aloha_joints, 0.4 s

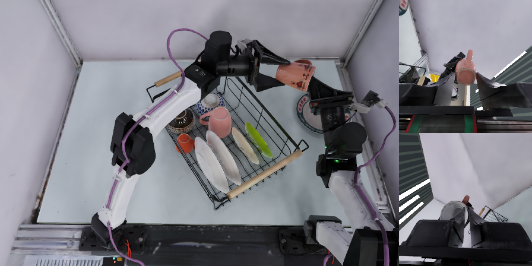R joints -2 58 28 48 -6 74, 352 -266 343, 94 7 33, 34 -30 -89, 9. L joints -40 128 123 -1 46 -104, 370 -185 355, 8 -99 -7, 32 -4 95, 56. Camera -176 13 958, 51 3 -86, 2 -100 -2
[-0.690, 2.242, 2.140, -0.025, 0.801, -1.811, 0.66, -0.039, 1.006, 0.493, 0.844, -0.113, 1.286, 0.11]

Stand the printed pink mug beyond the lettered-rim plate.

[-0.689, 2.242, 2.139, -0.018, 0.802, -1.812, 0.89, -0.039, 1.007, 0.492, 0.842, -0.120, 1.286, 0.00]
